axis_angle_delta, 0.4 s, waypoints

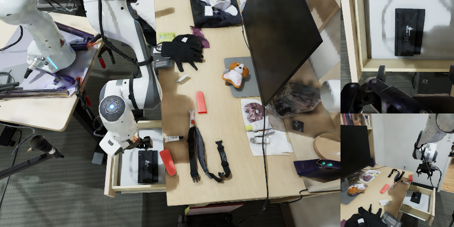R 457 -380 71, 4 -2 -100, 97 25 4, 88. Camera 638 -613 919, -8 44 -89, 98 18 0

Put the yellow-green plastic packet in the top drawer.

position: -1.2 6.9 6.8; rotation: 0.79 -0.11 -0.60 3.1
